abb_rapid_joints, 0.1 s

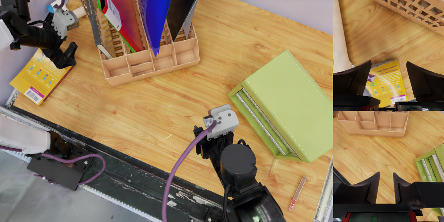R joints 46 62 44 -13 3 2, 243 -69 181, 62 57 -53, 68 -74 0, 37. L joints 32 99 63 -40 26 58, 312 443 54, 41 -25 -87, -49 -87 2, 90. Camera 155 1 749, 15 6 -99, 40 -92 0
T_ROB_R: MoveAbsJ [46.3,62.5,43.8,-13.4,3.0,1.9], vmax, fine, tool0;
T_ROB_R: g_MoveTo 36.5;
T_ROB_L: MoveAbsJ [31.8,99.3,62.9,-39.5,25.8,57.8], vmax, fine, tool0;
T_ROB_L: g_MoveTo 90.0;

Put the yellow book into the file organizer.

T_ROB_R: MoveAbsJ [46.1,62.1,44.3,-13.4,2.9,1.8], vmax, fine, tool0;
T_ROB_R: g_MoveTo 37.3;
T_ROB_L: g_MoveTo 90.3;
